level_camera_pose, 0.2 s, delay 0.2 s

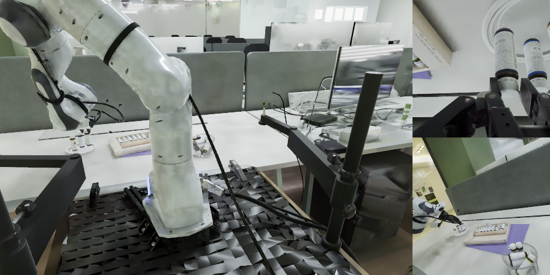R -554 419 1111, -5 80 60, -99 4 -14, 21. Camera 525, 0 38 93, 100 0 0
R361605528495580560401504486021

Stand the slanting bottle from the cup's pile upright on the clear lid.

R360608529492578562401502485000
